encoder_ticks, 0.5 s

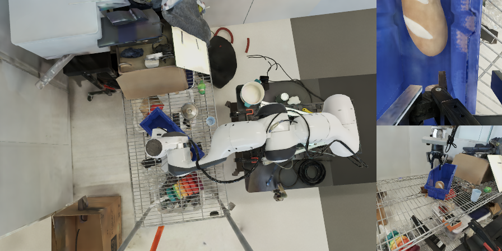R joints 5 55 0 -66 -1 120 52, 757 58 132, -3 -1 -100, 74 67 -3, 53. Camera 633 78 1524, 0 -9 -100, -100 4 0
2099,2678,2047,1297,2042,3414,2645,53

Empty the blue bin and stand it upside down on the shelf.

2095,2683,2051,1271,2042,3463,2632,0
